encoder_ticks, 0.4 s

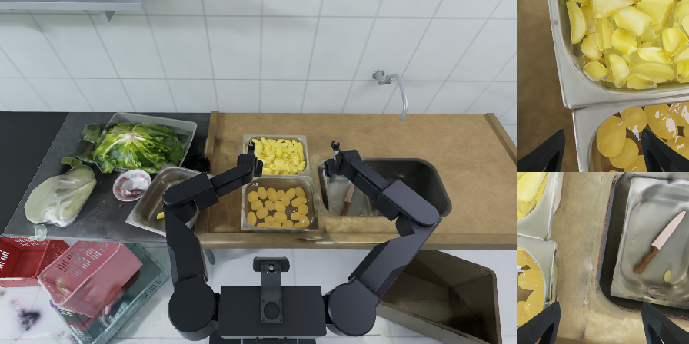R joints -94 47 96 -83 -95 -27 71, 557 -300 372, 26 5 -96, 15 -99 -1, 64. L joints 81 -17 -84 79 79 54 -72, 584 60 340, 35 -6 -93, -13 -99 2, 62. Camera -106 44 1352, 56 -2 -83, -1 -100 1
983,2580,3139,1103,971,1744,2854,64,2975,1851,1097,2946,2952,2662,1228,62

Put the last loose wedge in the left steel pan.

983,2580,3139,1103,971,1744,2854,64,2986,2070,1095,2648,2954,2587,1261,63
